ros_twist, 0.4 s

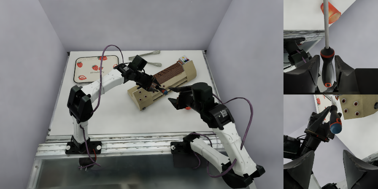R 195 -170 307, 73 34 -60, -62 -5 -78, 50. L 287 -115 219, 10 -68 -73, 71 -46 54, 24. Camera -189 -6 958, 50 -3 -86, -1 -100 3

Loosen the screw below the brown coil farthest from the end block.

right_twist: {linear: {x: 0.000, y: -0.002, z: 0.003}, angular: {x: 0.00, y: 0.00, z: 0.00}}
right_gripper: {position: 0.050}
left_twist: {linear: {x: 0.004, y: 0.001, z: 0.001}, angular: {x: 0.00, y: 0.01, z: 0.00}}
left_gripper: {position: 0.000}
